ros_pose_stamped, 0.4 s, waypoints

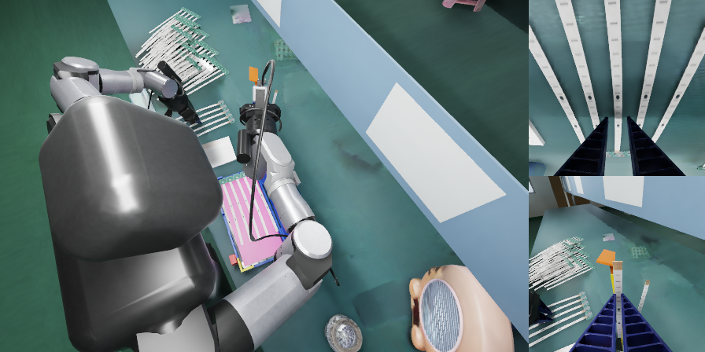R 407 343 297, 41 88 -24, 90 -43 -4, 8. L 213 576 17, 26 0 -97, -2 100 0, 25. Camera 142 -192 969, 19 37 -91, 89 -46 0
right_pose: {position: {x: 0.4066, y: 0.3432, z: 0.2969}, orientation: {x: -0.673, y: -0.411, z: -0.513, w: 0.340}}
right_gripper: {position: 0.0085}
left_pose: {position: {x: 0.2133, y: 0.5756, z: 0.0175}, orientation: {x: -0.012, y: 0.991, z: -0.001, w: 0.130}}
left_gripper: {position: 0.0255}

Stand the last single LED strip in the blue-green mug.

right_pose: {position: {x: 0.4065, y: 0.3336, z: 0.2750}, orientation: {x: -0.672, y: -0.392, z: -0.515, w: 0.360}}
right_gripper: {position: 0.0000}
left_pose: {position: {x: 0.2146, y: 0.5760, z: 0.0144}, orientation: {x: -0.010, y: 0.991, z: 0.000, w: 0.131}}
left_gripper: {position: 0.0260}
